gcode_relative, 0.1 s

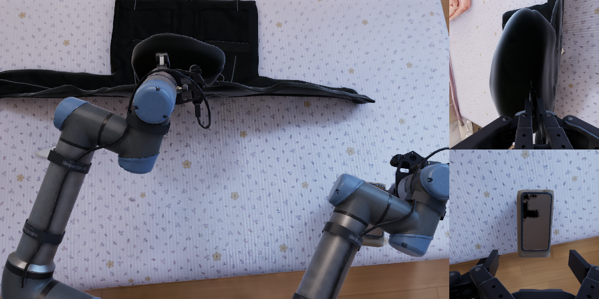R 347 -683 328, 0 0 -100, -21 -98 0, 87. L 698 -126 474, 57 -2 -82, -82 3 -57, 9. Camera 221 -215 1497, 25 -4 -97, -8 -100 2

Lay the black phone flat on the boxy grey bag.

T1 G91 G1 X0.0 Y0.0 Z0.0 A0.0 B0.0 C0.0 S87.6
T2 G91 G1 X-5.6 Y0.4 Z-2.1 A0.1 B1.0 C-0.2 S0.3
